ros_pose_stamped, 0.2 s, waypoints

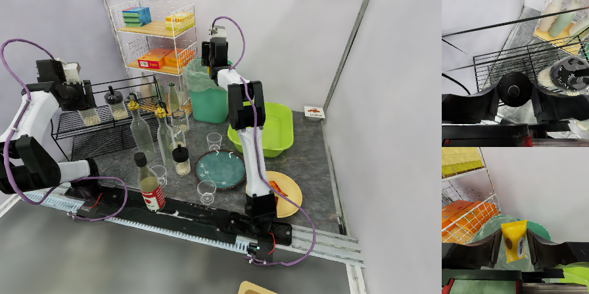R 615 7 311, 94 35 4, 35 -94 -6, 59. L 232 415 226, 78 35 -51, 41 -91 0, 60. Camera -359 -259 682, 72 17 -68, 23 -97 0
right_pose: {position: {x: 0.6147, y: 0.0068, z: 0.3107}, orientation: {x: -0.686, y: -0.102, z: -0.705, w: 0.148}}
right_gripper: {position: 0.0587}
left_pose: {position: {x: 0.2320, y: 0.4153, z: 0.2263}, orientation: {x: -0.851, y: -0.181, z: -0.482, w: 0.103}}
left_gripper: {position: 0.0603}

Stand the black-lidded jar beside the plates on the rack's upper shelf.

right_pose: {position: {x: 0.6149, y: 0.0059, z: 0.3127}, orientation: {x: -0.687, y: -0.102, z: -0.703, w: 0.150}}
right_gripper: {position: 0.0758}
left_pose: {position: {x: 0.2320, y: 0.4153, z: 0.2205}, orientation: {x: -0.853, y: -0.179, z: -0.480, w: 0.102}}
left_gripper: {position: 0.0831}
